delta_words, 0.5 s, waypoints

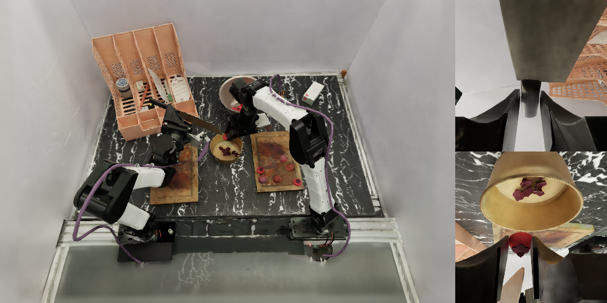R 5 864 547, -23 97 -8, 27 -2 -96, 26. L -206 743 575, 13 -4 99, -31 95 8, 22. Camera 971, -1 88 48, 100 1 0

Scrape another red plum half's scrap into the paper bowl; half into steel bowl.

R left 10 up 7 near 7 tipnear 2 tipleft 3 close 2 L right 7 down 2 near 1 cw 1 close 22
